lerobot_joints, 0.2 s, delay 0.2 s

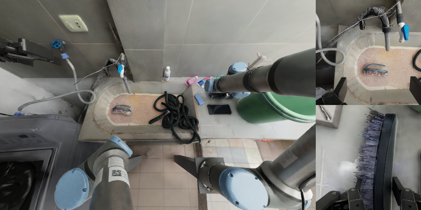R joints -94 -125 -114 -29 75 83, 540 -527 40, 1 -26 -96, -100 -4 0, 45. L joints -44 -54 -112 -85 70 41, 375 357 517, 46 -2 -89, 1 -100 3, 87. Camera 120 -1 750, 41 0 -91, 0 -100 0
{"right_j1.pos": -93.5, "right_j2.pos": -124.9, "right_j3.pos": -113.9, "right_j4.pos": -29.3, "right_j5.pos": 74.8, "right_j6.pos": 82.6, "right_grip.pos": 51, "left_j1.pos": -44.0, "left_j2.pos": -54.3, "left_j3.pos": -111.7, "left_j4.pos": -84.5, "left_j5.pos": 70.1, "left_j6.pos": 40.8, "left_grip.pos": 100}

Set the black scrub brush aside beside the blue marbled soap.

{"right_j1.pos": -93.5, "right_j2.pos": -124.7, "right_j3.pos": -113.9, "right_j4.pos": -29.5, "right_j5.pos": 74.8, "right_j6.pos": 82.8, "right_grip.pos": 100, "left_j1.pos": -44.0, "left_j2.pos": -54.3, "left_j3.pos": -111.7, "left_j4.pos": -84.5, "left_j5.pos": 70.1, "left_j6.pos": 40.8, "left_grip.pos": 100}
